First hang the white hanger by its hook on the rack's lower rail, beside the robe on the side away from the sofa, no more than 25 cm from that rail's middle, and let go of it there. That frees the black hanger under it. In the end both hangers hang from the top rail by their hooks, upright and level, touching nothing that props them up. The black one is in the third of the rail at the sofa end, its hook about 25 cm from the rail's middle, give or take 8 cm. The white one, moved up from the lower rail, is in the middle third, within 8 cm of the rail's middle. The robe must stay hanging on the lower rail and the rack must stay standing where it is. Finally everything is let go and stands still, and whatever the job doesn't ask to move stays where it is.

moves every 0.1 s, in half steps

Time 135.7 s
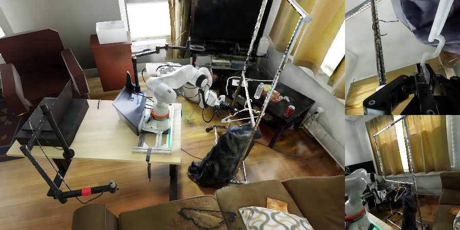C544 R645816581566479428542590513006e545733588

R509500511494494497494
R506500511494494497494
R503500508494496497494
R502502507
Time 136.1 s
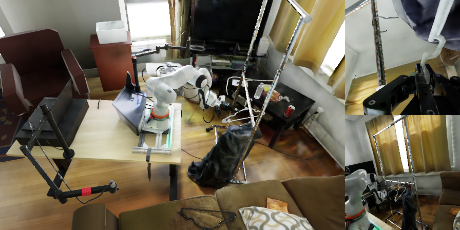C544 R646816582568477430543589512006e544735589

R499500504
hold
hold
R500496497
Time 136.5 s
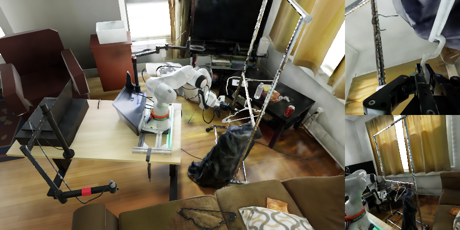C544 R646817583568476431543589512006e544736589

R499498496
R499498496
R499498496
R499498496
R499498496
R499498496
R499498496500500500530
R497498497500500500530
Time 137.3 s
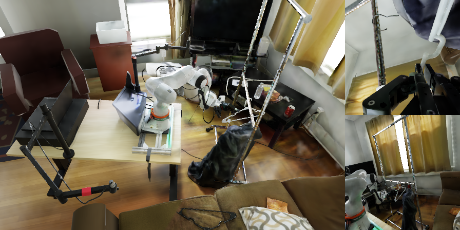C544 R646816582568476431543589511012e544736589

R497500497501500501528
R499500499501500501519
R499500499501500501510
hold
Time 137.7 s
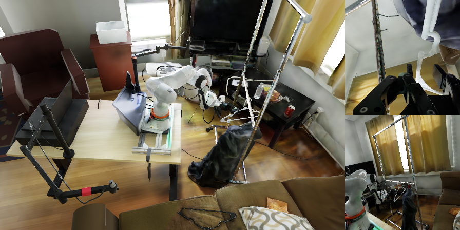C544 R646816582568476431544589511036e544736589

hold
hold
hold
hold
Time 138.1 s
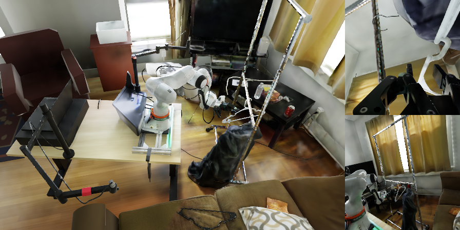C544 R646816582568476431543589511036e544736589

hold
hold
hold
hold
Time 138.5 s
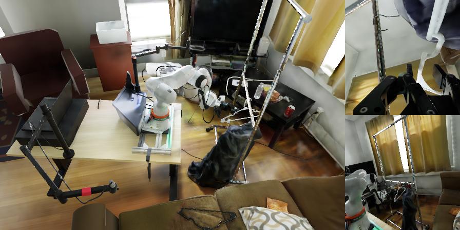C544 R646816582568476431543590511036e544735589

hold
hold
hold
hold
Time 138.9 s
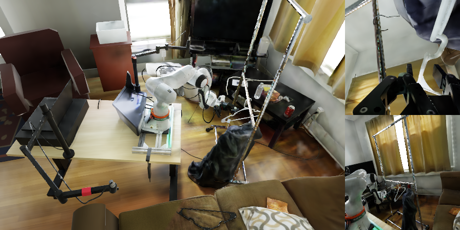C544 R646816582568476430543590511036e544735589

hold
hold
hold
hold
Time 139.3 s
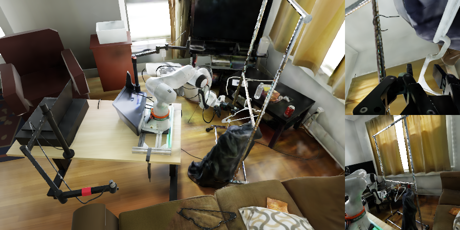C544 R646816582568476430543590511036e544735589

hold
hold
hold
R478508520
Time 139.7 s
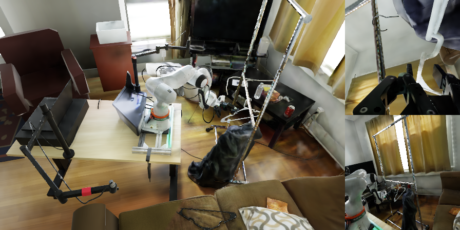C544 R646816582568477430543590512036e544735589

R458514540
R446518551
R423514551
R407510541497504497500
